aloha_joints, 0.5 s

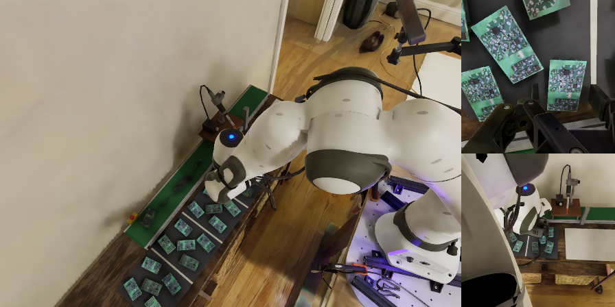R joints 23 54 -12 -111 41 174 -8, 592 52 27, 17 -4 -98, 27 96 1, 57. Camera 311 430 993, 27 -43 -86, -85 -53 0
[0.402, 0.950, -0.203, -1.940, 0.714, 3.034, -0.132, 0.65]

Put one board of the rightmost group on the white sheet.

[0.404, 0.945, -0.206, -1.948, 0.713, 3.033, -0.131, 0.65]
